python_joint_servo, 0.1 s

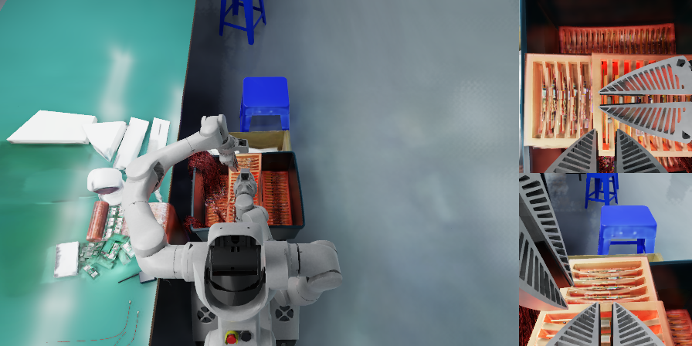R joints -65 7 -31 -122 10 -54 -40, 516 -7 -84, 80 0 -60, -1 -100 0, 12. L joints -21 30 80 -92 -2 57 -76, 523 39 -45, -2 -18 -98, -100 2 1, 19. Camera -178 -40 1203, 48 -2 -88, -2 -100 2
right.servo_j([-1.135, 0.129, -0.550, -2.137, 0.171, -0.946, -0.704])
right.gripper.move(0.012)
left.servo_j([-0.371, 0.530, 1.391, -1.601, -0.036, 1.002, -1.323])
left.gripper.move(0.019)

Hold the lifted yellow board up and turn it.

right.servo_j([-1.134, 0.139, -0.551, -2.164, 0.170, -0.978, -0.712])
right.gripper.move(0.009)
left.servo_j([-0.344, 0.499, 1.408, -1.586, -0.015, 1.025, -1.280])
left.gripper.move(0.020)
